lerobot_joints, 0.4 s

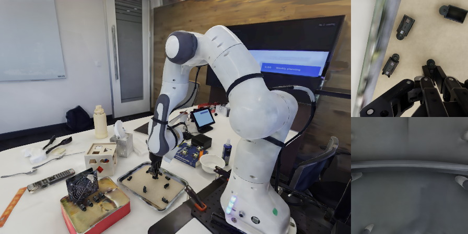R joints -4 47 1 -132 -13 181 -19, 462 2 34, 0 0 -100, -46 89 0, 14. Camera -131 487 664, 65 -68 -35, -70 -71 6
{"j1.pos": -3.8, "j2.pos": 47.4, "j3.pos": 0.9, "j4.pos": -132.4, "j5.pos": -12.7, "j6.pos": 180.6, "j7.pos": -18.5, "grip.pos": 16}

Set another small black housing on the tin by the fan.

{"j1.pos": 4.3, "j2.pos": 39.0, "j3.pos": 1.5, "j4.pos": -137.2, "j5.pos": -8.2, "j6.pos": 176.6, "j7.pos": -10.4, "grip.pos": 0}
